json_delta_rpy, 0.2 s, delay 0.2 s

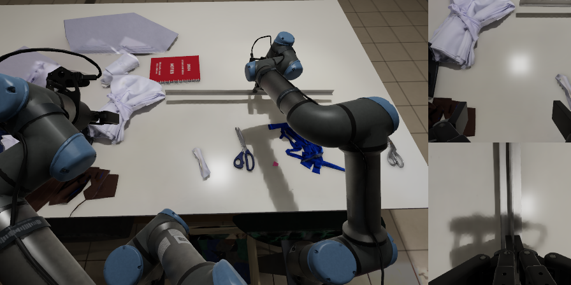R 797 -194 77, 0 25 -97, 100 -1 0, 3. L 376 364 415, 47 -2 -88, -1 -100 1, 88. Camera -4 41 949, 49 -1 -87, -3 -100 0

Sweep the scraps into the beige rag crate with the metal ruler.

{"right": {"position": {"x": -66.6, "y": 39.1, "z": 27.1}, "rotation": {"roll": 1.0, "pitch": -0.1, "yaw": 3.7}, "grip": 0.00}}
